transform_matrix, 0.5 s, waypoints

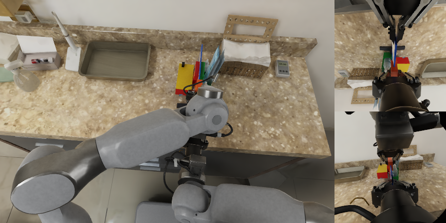R 473 -52 145, 94 -6 -34, -7 -100 -2, 4. L 575 -59 167, 64 -2 -76, 6 100 2, 20. Camera 176 24 821, 43 3 -90, 8 -100 0
right matrix: 0.336 -0.069 0.939 0.473 -0.039 -0.997 -0.060 -0.052 0.941 -0.016 -0.337 0.145; gripper: 0.004
left matrix: -0.762 0.058 0.645 0.575 0.057 0.998 -0.022 -0.059 -0.645 0.019 -0.764 0.167; gripper: 0.020

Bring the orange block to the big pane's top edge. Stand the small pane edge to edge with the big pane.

right matrix: 0.334 -0.068 0.940 0.473 -0.039 -0.998 -0.058 -0.052 0.942 -0.017 -0.336 0.146; gripper: 0.017
left matrix: -0.765 0.057 0.641 0.575 0.057 0.998 -0.021 -0.059 -0.641 0.020 -0.767 0.165; gripper: 0.034
